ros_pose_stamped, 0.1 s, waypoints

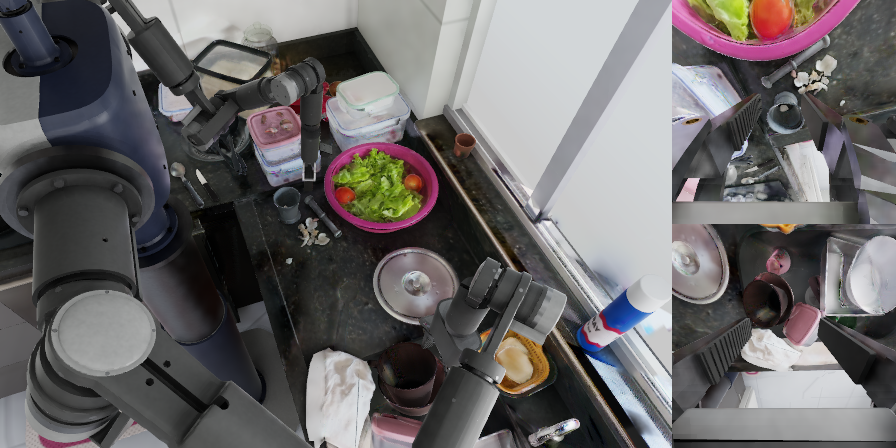R 453 -416 218, 0 0 -100, -2 -100 0, 73. L 380 151 152, -7 4 -100, -29 -96 -2, 45. Camera 185 -616 1068, 19 54 -82, 94 -33 0
right_pose: {position: {x: 0.4531, y: -0.4164, z: 0.2178}, orientation: {x: -1.000, y: 0.010, z: 0.001, w: 0.001}}
right_gripper: {position: 0.0727}
left_pose: {position: {x: 0.3800, y: 0.1507, z: 0.1519}, orientation: {x: -0.988, y: 0.147, z: 0.036, w: 0.013}}
left_gripper: {position: 0.0453}

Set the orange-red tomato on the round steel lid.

right_pose: {position: {x: 0.4521, y: -0.4144, z: 0.2181}, orientation: {x: -1.000, y: 0.008, z: 0.000, w: 0.001}}
right_gripper: {position: 0.0747}
left_pose: {position: {x: 0.4937, y: 0.1423, z: 0.1619}, orientation: {x: -0.993, y: 0.116, z: -0.002, w: 0.005}}
left_gripper: {position: 0.0472}
